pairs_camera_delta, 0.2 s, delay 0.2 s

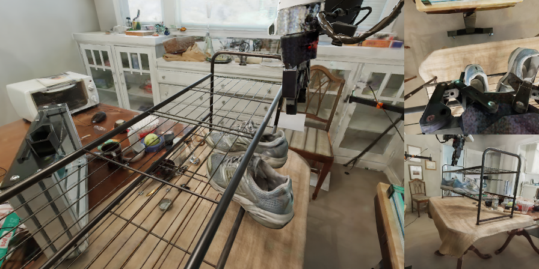R 233 -65 503, 15 90 40, -58 41 -70, 88. Camera 543, 0 -85 -52

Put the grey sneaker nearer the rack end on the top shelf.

position x=+8 y=+21 z=+14 rotation rx=+5.3 ry=-6.5 rz=+4.9
